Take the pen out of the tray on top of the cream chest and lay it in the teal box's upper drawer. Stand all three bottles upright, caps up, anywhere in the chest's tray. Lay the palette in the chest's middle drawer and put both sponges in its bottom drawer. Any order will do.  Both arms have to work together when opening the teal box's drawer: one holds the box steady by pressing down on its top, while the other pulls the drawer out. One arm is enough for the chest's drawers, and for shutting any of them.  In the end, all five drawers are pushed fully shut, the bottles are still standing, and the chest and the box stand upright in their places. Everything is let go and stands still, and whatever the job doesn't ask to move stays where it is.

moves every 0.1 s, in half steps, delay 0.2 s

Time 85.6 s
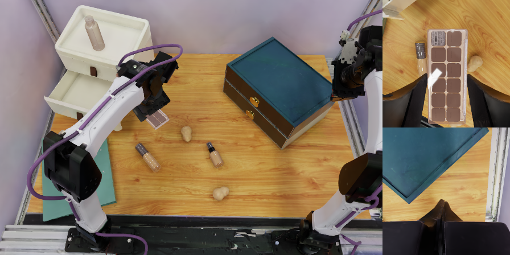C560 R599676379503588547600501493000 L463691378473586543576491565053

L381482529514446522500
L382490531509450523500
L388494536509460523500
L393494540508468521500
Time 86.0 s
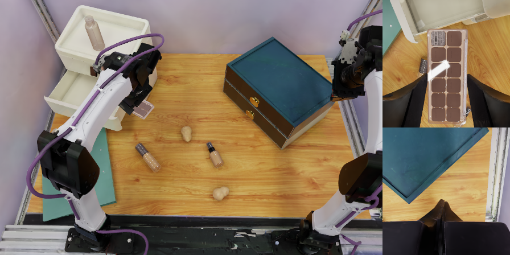C560 R599676379503588547600501493000 L450688384460582540556487582053

L399496546507478519500
L405496556508486516500
L411498562505492516500
L414500563503496517500
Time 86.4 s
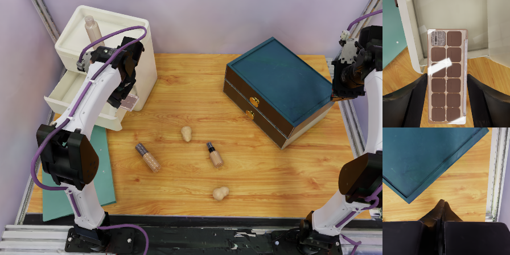C560 R599676379503588547600501493000 L437690391452580535543487589053

L419506562503500517500
L422512560502502515500
L439530545501502513500
L454546536503500512500
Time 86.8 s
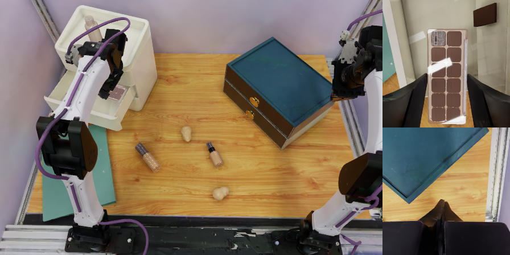C560 R599676379503588547600501493000 L425693401449578535541487590053

L476560518502500511500
L485570502499500510500
L489554497498498508500
L489540497501498509500
